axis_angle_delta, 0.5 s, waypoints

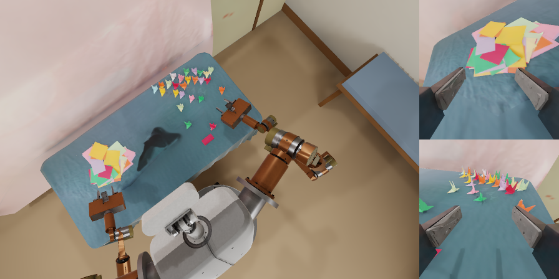R 387 -434 94, 89 17 -42, 20 -98 2, 60. L 385 346 86, 79 -6 -61, -28 -92 -28, 59. Camera 89 -111 1269, 15 -12 -98, -61 -79 0

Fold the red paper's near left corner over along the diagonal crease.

right position: -0.7 0.8 0.2; rotation: -0.13 0.24 0.96 2.9; gripper: 5.8
left position: -0.8 -3.1 0.0; rotation: -0.02 0.94 -0.34 3.3; gripper: 5.7
